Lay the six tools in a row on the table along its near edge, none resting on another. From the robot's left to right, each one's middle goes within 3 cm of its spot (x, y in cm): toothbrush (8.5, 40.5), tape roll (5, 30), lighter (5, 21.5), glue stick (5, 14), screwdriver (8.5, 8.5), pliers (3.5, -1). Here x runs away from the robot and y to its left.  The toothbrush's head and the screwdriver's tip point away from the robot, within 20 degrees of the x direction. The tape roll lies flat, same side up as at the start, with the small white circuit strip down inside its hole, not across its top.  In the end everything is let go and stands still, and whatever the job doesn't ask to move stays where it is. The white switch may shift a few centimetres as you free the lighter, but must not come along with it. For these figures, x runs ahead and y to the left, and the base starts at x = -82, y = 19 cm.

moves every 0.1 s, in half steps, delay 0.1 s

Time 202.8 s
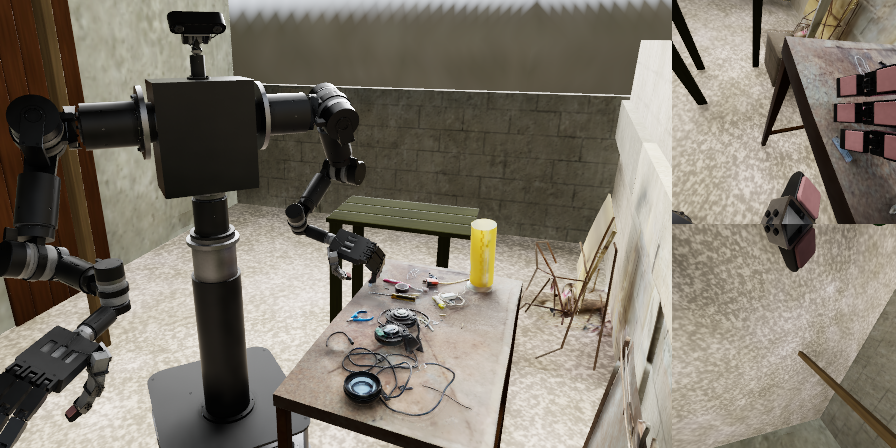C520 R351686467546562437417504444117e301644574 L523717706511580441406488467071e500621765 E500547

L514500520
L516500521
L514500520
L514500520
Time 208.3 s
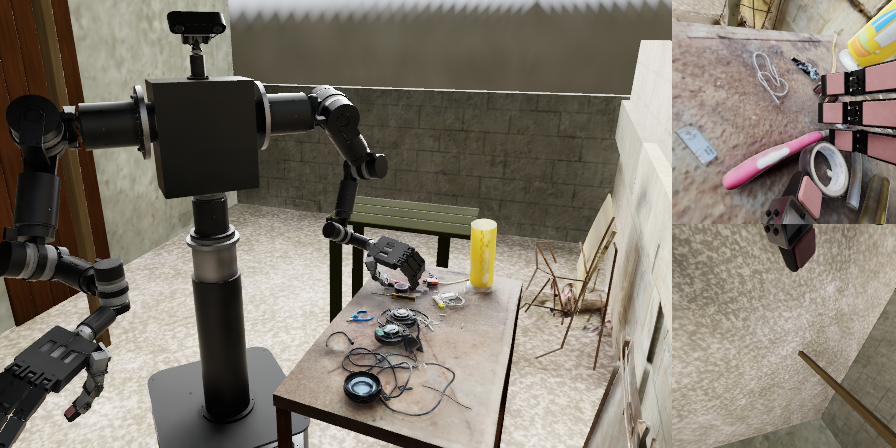C520 R351686467546562437417504444117e301644574 L564718692500571430400502502048e522620762 E500547

hold
L500504500
L500500500
L499496502
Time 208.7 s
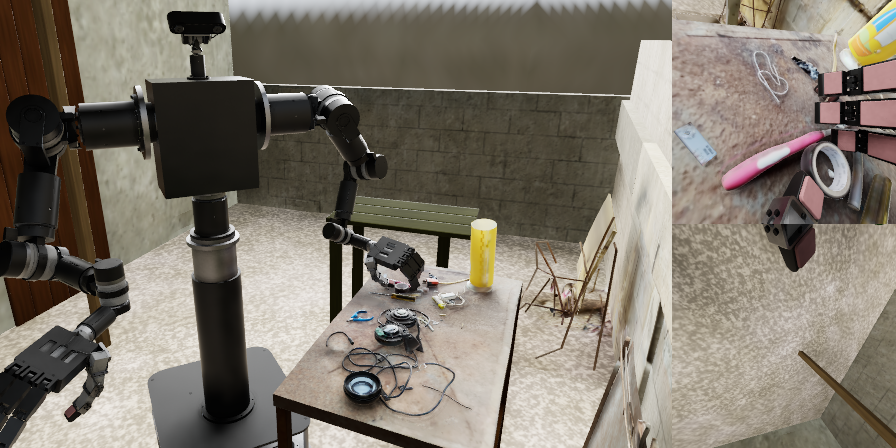C520 R351686467546562437417504444117e301644574 L564719692500571430400502502045e522620762 E500547

L501490503
L500484500
L499478502
L501472503
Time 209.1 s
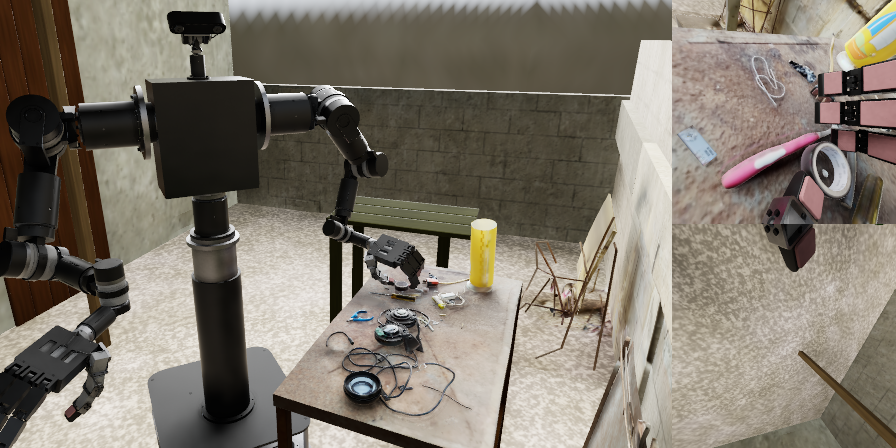C520 R351686467546562437417504444117e301644574 L564716692500571430400502502045e523617764 E500547

L497460512
L490450520503500499500
L484450532504500497500
L482452542504498497500
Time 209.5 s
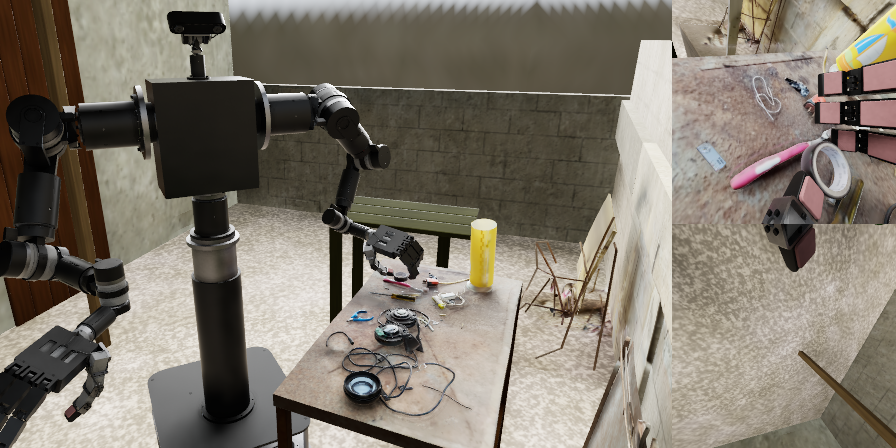C520 R351686467546562437417504444117e301643574 L563706695501572431400503502045e525610769 E500547

L479452548
L476450553503500499500
L486472533
L496496509
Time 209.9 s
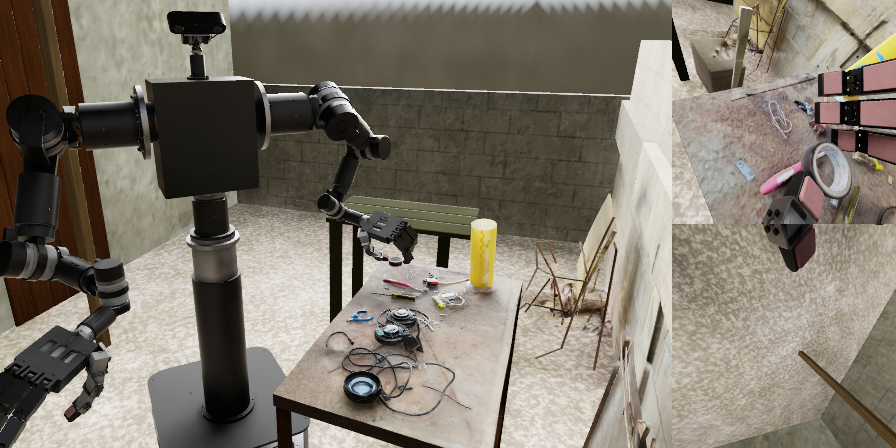C520 R351686467546562437417504444117e301643574 L558695705503574432400504501045e525601776 E500547

hold
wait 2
L497512510e494506499
L491536531503498499500e482520496
L483558552e467534490
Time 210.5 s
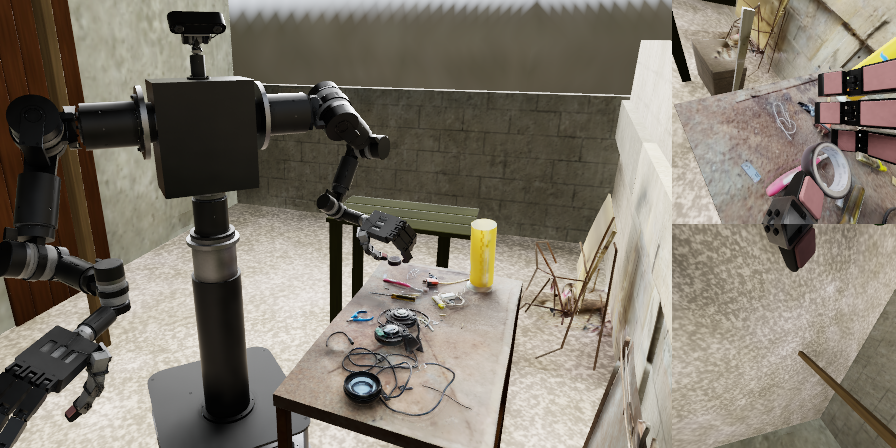C520 R351686467546562437417504444117e301644574 L558698707503574433400505501045e524601776 E500547

L475568559503498499500e458542486
L469564554503500499500e457542483
L470550539503504499500e463536484
L480528523e476522490
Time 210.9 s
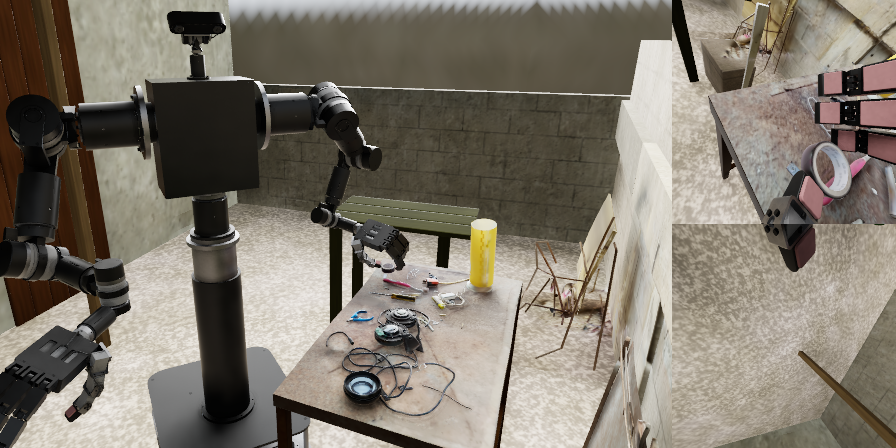C520 R351686467546562437417504444117e301644574 L552711719504575434400505501045e516609773 E500547

L492510507e491508496
hold
hold
hold
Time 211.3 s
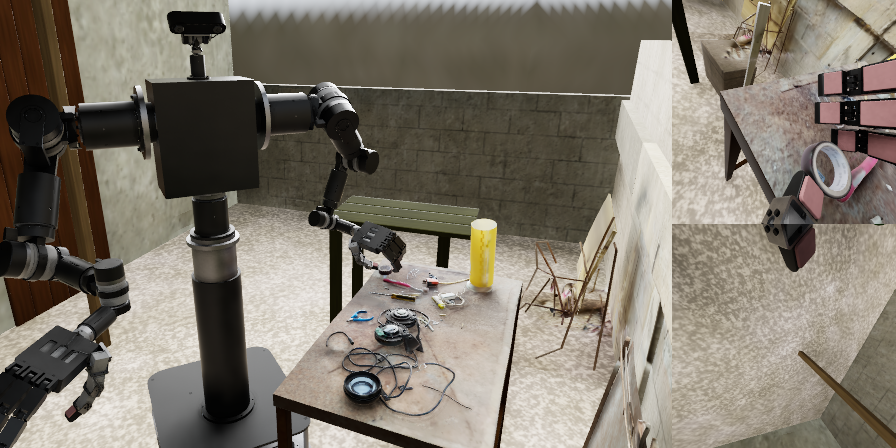C520 R351686467546562437417504444117e301644574 L550713721503575434400505501045e513612772 E500547

hold
L500506500
L499512497498500499500
L499514497
L500514500
L500510500e479506498
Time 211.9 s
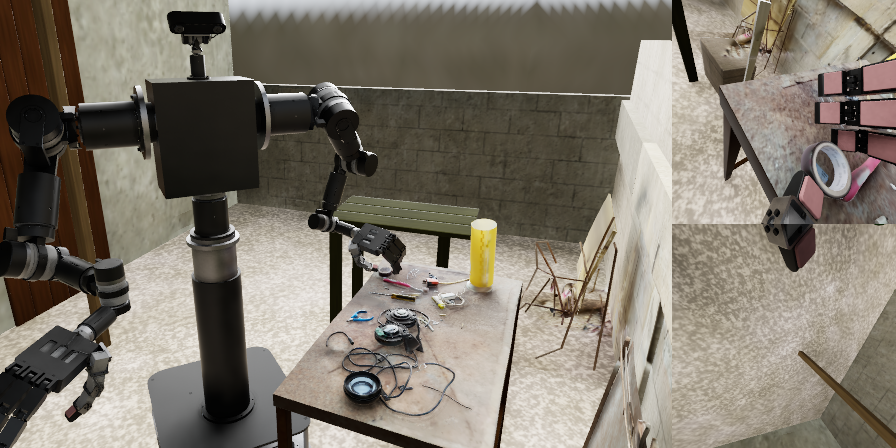C520 R351686467546562437417504444117e301644574 L550716721504575434400506501045e512614771 E500547

L500508500e478502500
L499506502
L500504500
L500502500500500500513
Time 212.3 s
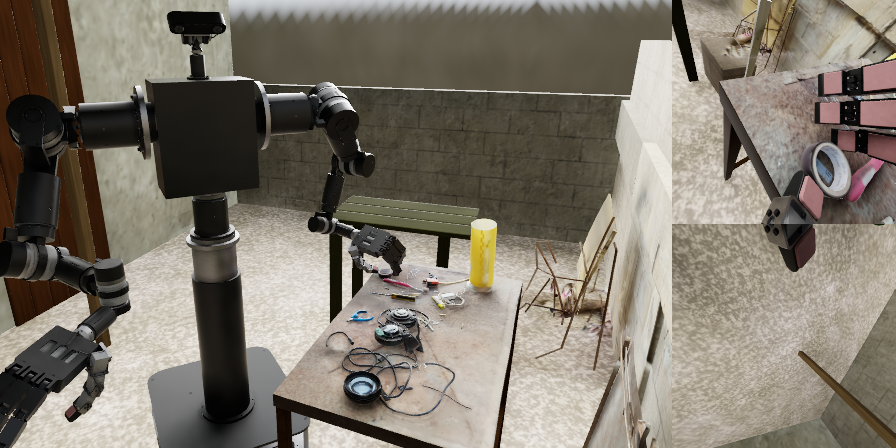C520 R351686467546562437417504444117e301644574 L550717721504575434400506501045e509615770 E500547

L500500500500500500513
L500500500500500500514
L498500499500500500511
L497500501
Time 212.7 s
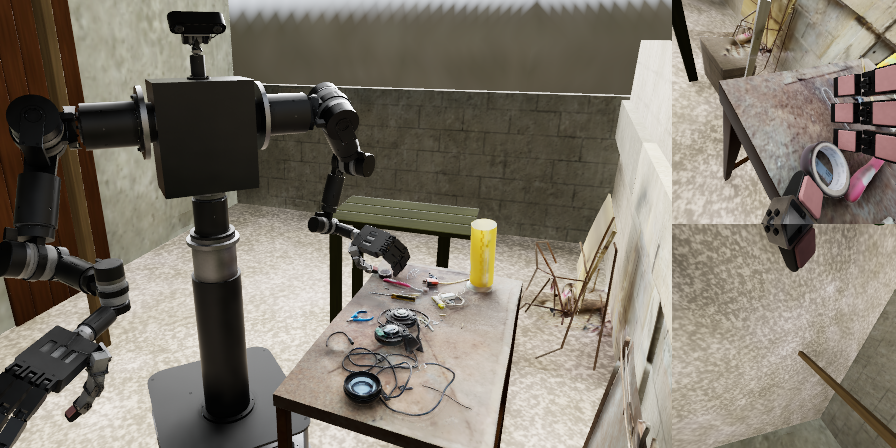C520 R351686467546562437417504444117e301644574 L550717721504575434400506501069e509615770 E500547

L496500503
L497496501
L498494499
L500486500
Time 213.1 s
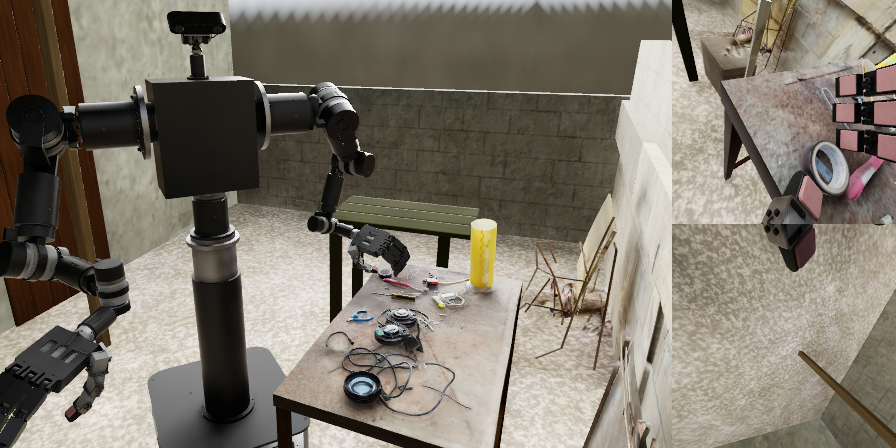C520 R351686467546562437417504444117e301644574 L550717721504575434400506501068e509614770 E500547

L499480502
L499476502
L500472500
L509472491495488493467
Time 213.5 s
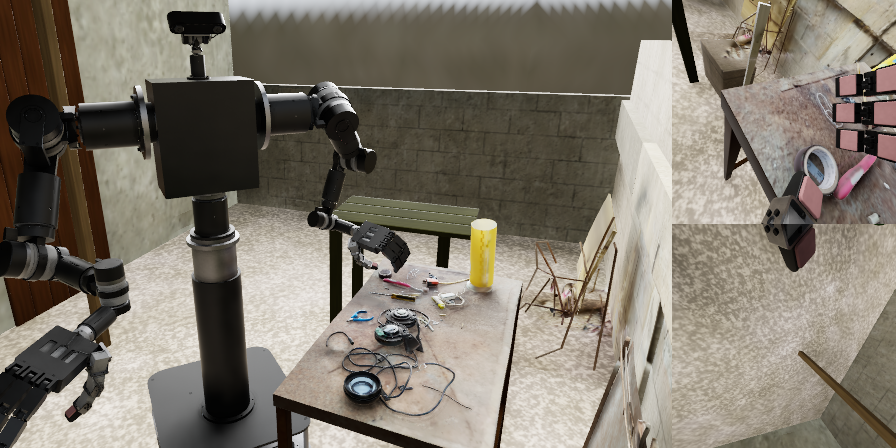C520 R351686467546562437417504444117e301644574 L550712721504575434400506501068e510611773 E500547

L515474483489474486467e456522490
L506486487493484492500e466516492
hold
hold
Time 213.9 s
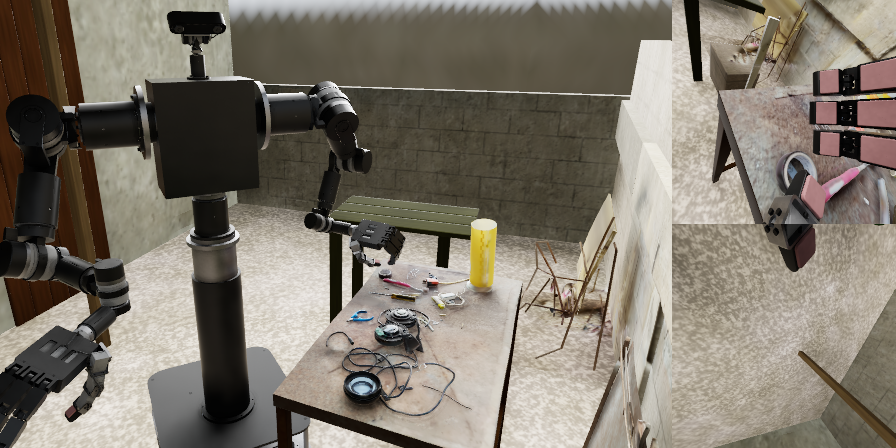C520 R351686467546562437417504444117e301644574 L552708718516571432401512490035e505613771 E500547

hold
L520500487497488496500e493516488
L561500461490462484500e474560449
L588502439482432478500e455602397
L576510433478412485500e448616358
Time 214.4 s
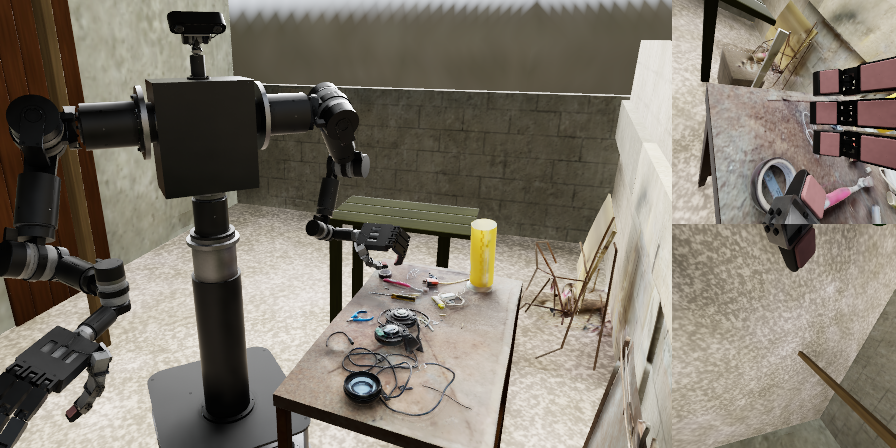C520 R351686467546562437418504444117e301644574 L564708712543564436411521460035e500624759 E500547

L538524436479410497500e452604340
L500534442480426508500e464574353
L486526457487456509500e478540404
L492510480496484504500e492514462
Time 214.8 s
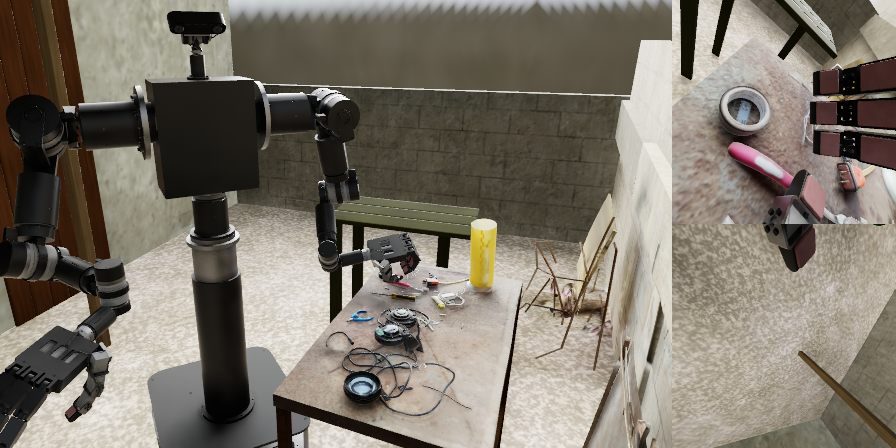C520 R351686467546562437417504444117e301644574 L568713702570559459442513420035e493640735 E500547

L498502495
hold
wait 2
L499506502
L501512503500498500500
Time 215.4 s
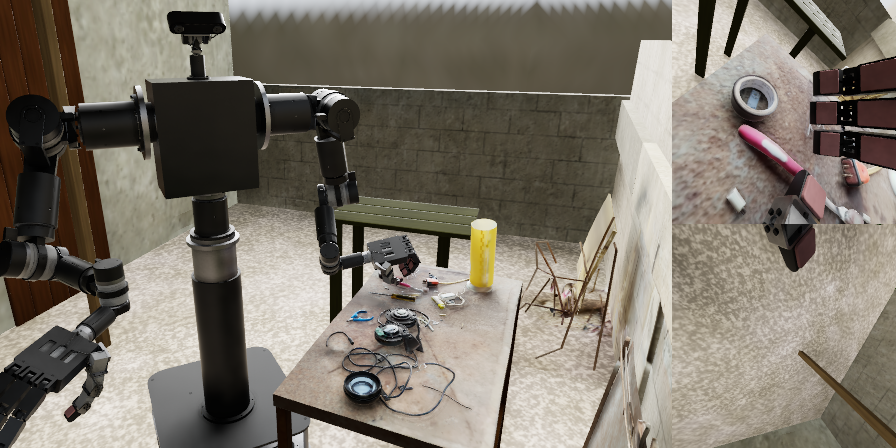C520 R351686467546562437417504444117e301644574 L567714700571559462445512417035e492641730 E500547

L500514500
L500514500
L500516500
L500516500
